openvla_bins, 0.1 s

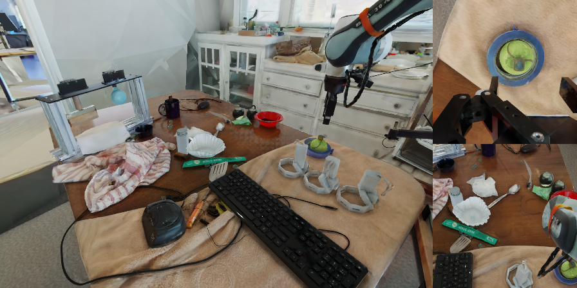R 421 -95 849, 2 86 51, -38 47 -79, 68. Camera 522, -2 -86 -51

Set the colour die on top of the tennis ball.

128 128 128 128 128 128 204
